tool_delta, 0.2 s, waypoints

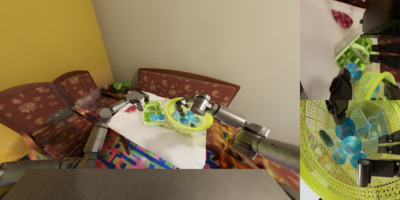R 293 549 501, 20 85 -50, -33 -42 -85, 111, tips -59 -34 151, -96 -160 147, -71 -179 144, -6 -90 64. L -55 468 502, 27 95 -12, 26 5 96, 73, tips -58 71 137, -71 150 129, -52 181 130, -11 105 32. Base. Camera 664, 0 63 78, 100 -1 0

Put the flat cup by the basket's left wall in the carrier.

R497503500500499499502t500500500m500501500r500500500 L510499496501501501502t500500500i500500500m500500500r500500500 B500500500
